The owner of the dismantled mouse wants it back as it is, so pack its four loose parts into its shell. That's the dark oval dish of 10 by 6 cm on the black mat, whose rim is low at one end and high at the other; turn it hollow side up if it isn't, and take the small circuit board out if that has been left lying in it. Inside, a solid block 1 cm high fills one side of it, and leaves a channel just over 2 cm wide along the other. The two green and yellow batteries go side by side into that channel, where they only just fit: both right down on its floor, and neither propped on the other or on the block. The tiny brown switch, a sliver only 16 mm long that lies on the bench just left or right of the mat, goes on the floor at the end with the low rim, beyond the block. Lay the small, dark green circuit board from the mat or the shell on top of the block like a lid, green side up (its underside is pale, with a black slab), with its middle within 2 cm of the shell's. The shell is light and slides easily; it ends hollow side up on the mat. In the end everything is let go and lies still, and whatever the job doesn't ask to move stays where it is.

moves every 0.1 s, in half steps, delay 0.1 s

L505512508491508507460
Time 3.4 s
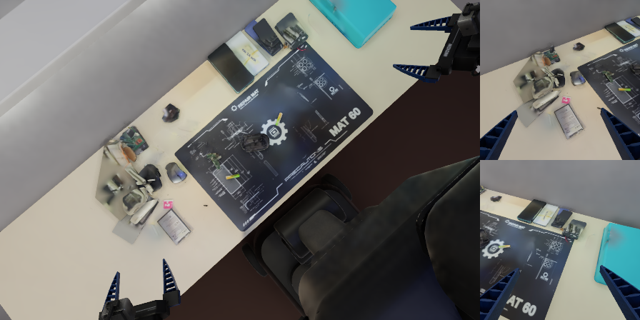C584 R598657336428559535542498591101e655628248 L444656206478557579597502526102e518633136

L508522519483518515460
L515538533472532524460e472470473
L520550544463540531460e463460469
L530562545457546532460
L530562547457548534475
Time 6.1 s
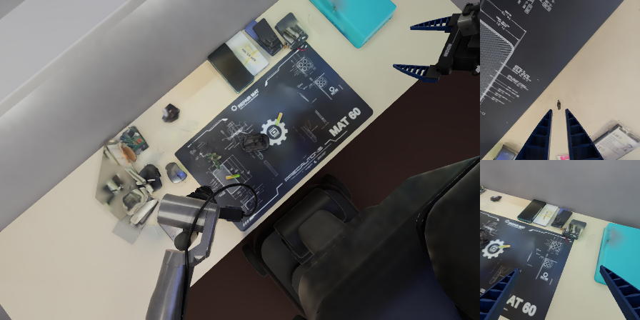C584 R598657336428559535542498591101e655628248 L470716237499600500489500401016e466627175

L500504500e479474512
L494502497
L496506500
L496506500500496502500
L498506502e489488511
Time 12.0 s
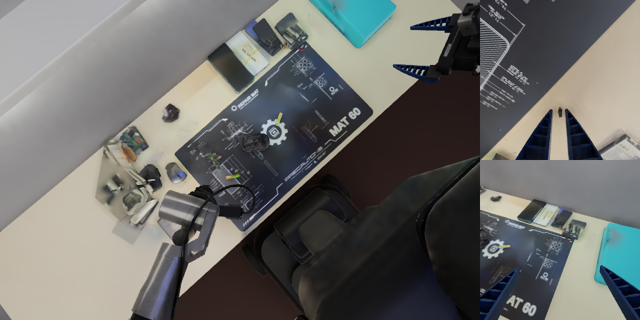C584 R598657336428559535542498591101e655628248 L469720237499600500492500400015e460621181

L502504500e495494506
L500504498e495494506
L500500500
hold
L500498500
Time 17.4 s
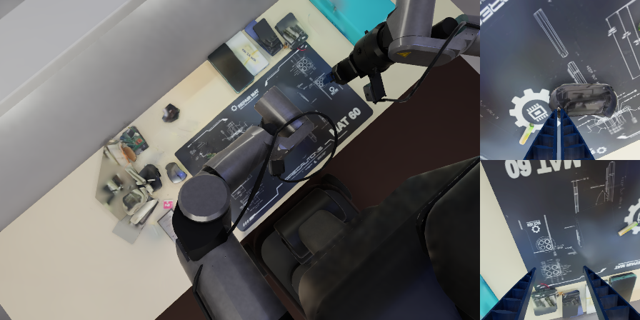C584 R564692332487599506424494435059e637613309 L518710290495600500401495485004e486613241

R466526503500434480500
R466530499500440482500
R468532497497448486500
R480536498499468490500e452496520
R490536501500486496500e469490515
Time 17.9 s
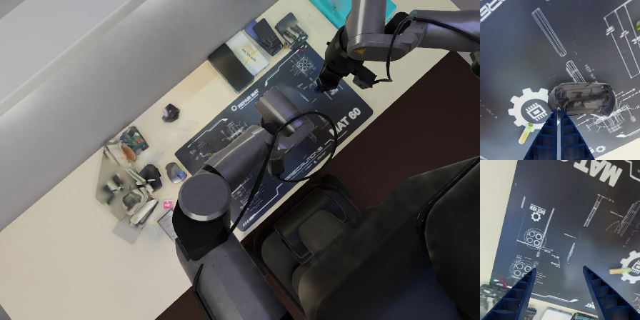C584 R556701331499600501463501407059e623615316 L518710290495600500401495485004e486612242

R500522504
R502508502
hold
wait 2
L498516502502494500497
L496532504502490500497
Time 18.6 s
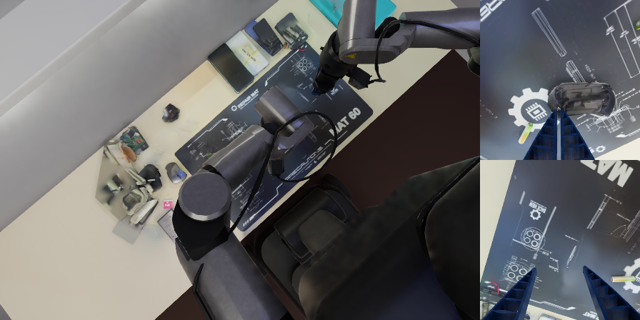C584 R557703332500600501465501406059e620614318 L518710290495600500402495482004e486612242

L498540500
L504536498
L504524498
L504514498
L504506500500502500514
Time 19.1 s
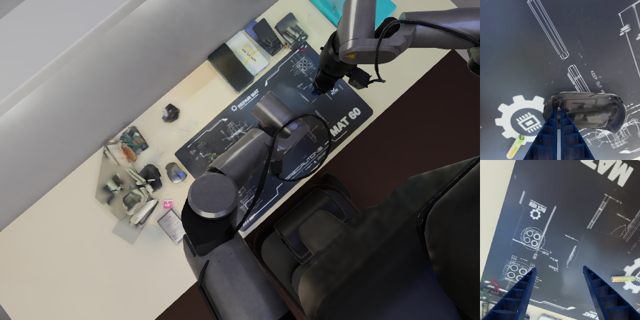C584 R556703332500600501465501406059e620614318 L517717290495600500402495479004e488616241

L504504500500502500506
L504502500
hold
L504502498
L504502498
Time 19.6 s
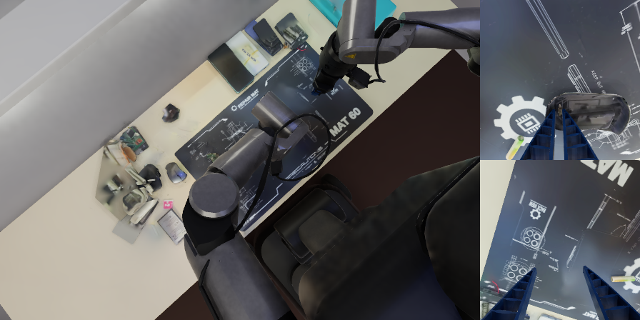C584 R556703332500600501465501406059e619614318 L517718290495600500402495480008e488615241

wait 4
R485500487 L500478500
R470502473 L500456500
R446506451 L476438482500498500540
R431508440e437510506 L453434460500500498540
R416508424e421510505 L422452433500500498537
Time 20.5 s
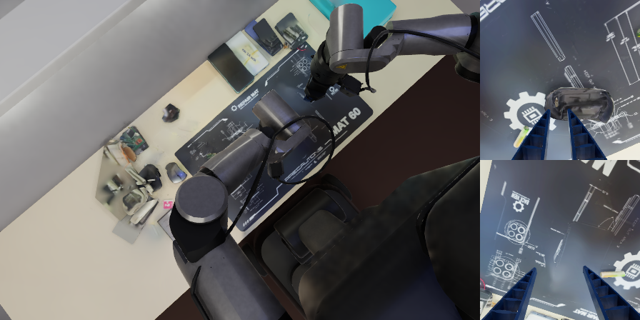C584 R547705323500600501464501407059e612618317 L514708285496600500402496482040e480610236

R412506426 L407470413502500498517
R420514431 L400480401500500498507
R431518442 L403482397
R465526467e450498496 L402480401
R487532487e472488504 L401480399500500498500
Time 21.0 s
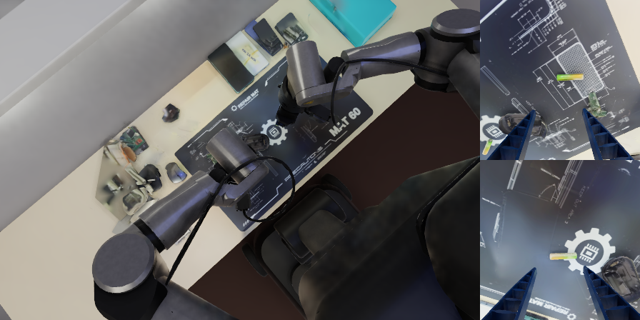C584 R529709307499600501465500406059e596622315 L491701262498600500402498483058e459601215

R504520504 L408486408e457474376
R502506502 L413492412e472480383
L449512445500498498500
Re491480509 L474528476
Re491480509 L493520493
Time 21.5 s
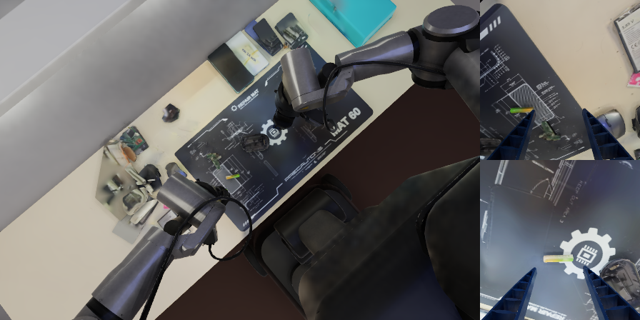C584 R529711307499600501465501406059e593620316 L475702245499600501401500483058e452596194

R503500506 L496506498
hold
hold
hold
hold
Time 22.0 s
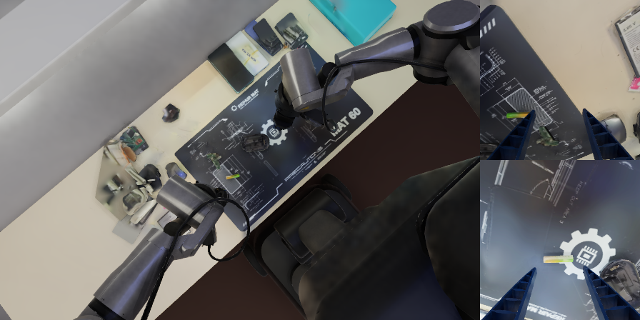C584 R529711308500600501465501406059e592618317 L475703245499600500401499483058e452597193

hold
hold
hold
R500514502
R500528504500498498500
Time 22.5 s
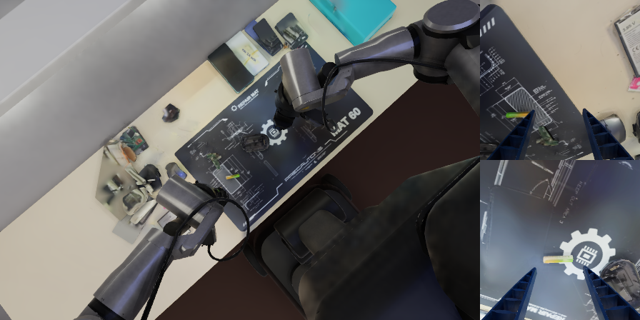C584 R529712308500600502465501406059e592619317 L474703245499600500401499483058e452597193

R502536502
R502534498
R502524496
R502514496
R500508498500500500478e496492504
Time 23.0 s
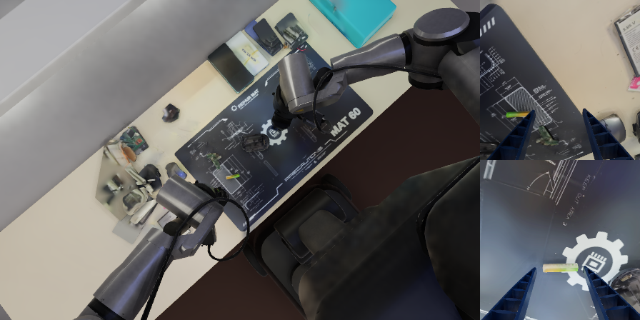C584 R529718309501600502465502406059e590621315 L474703245499600500401499483058e452597193

R502506498500500500478e495490506
R500500502500498500486
R500500502500500500493
R500500500500500500493
R500500500500500500493
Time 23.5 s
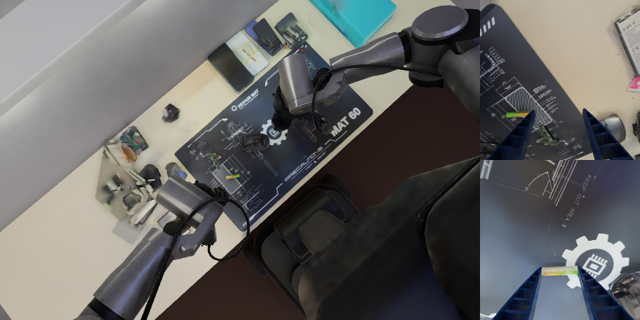C584 R529719308501600501465501406044e590619316 L474703245499600500401499483058e452597193

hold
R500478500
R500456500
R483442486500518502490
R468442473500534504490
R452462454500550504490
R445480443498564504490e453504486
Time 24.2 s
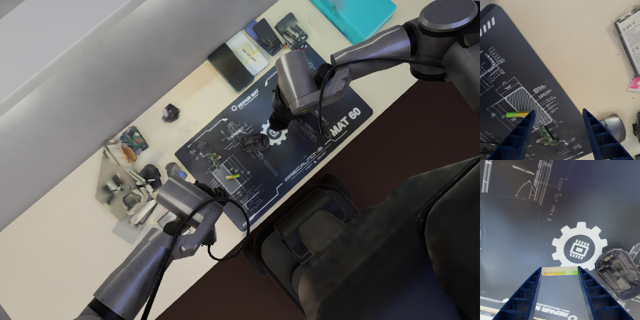C584 R525708304500600502444502417044e587617316 L474703245499600500401499483058e452597193

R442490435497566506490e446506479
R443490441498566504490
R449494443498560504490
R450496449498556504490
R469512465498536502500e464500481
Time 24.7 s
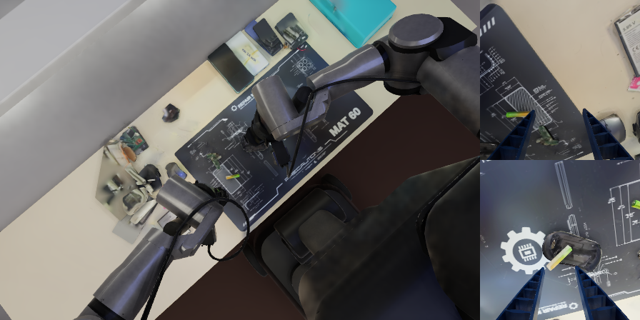C584 R512706290497600501407497463034e577620311 L474703245499600500401499483058e452597193

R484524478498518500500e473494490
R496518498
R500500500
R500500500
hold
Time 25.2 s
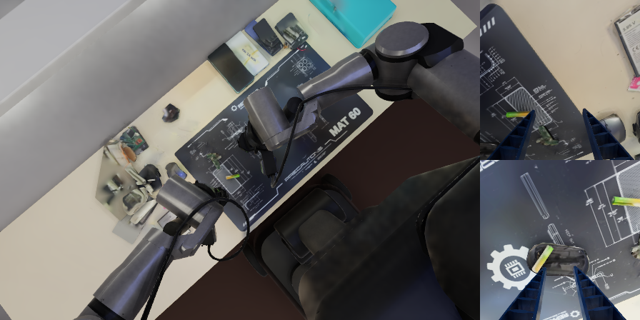C584 R510709288497600500404497471034e572620309 L474703245499600500401499483058e452597193

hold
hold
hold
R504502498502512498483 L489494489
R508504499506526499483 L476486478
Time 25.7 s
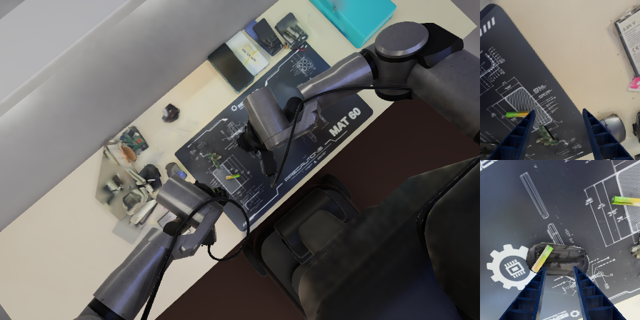C584 R510709288497600501403498474028e572620308 L474703245500600501401500484058e451596192

R514508495510542497490 L459484464
R519510494510554495500e481498490 L453486460
R519510492510554495500e475492490 L470506471
R516506499514552495500 L491524485
R512504499510538497500 L503522494
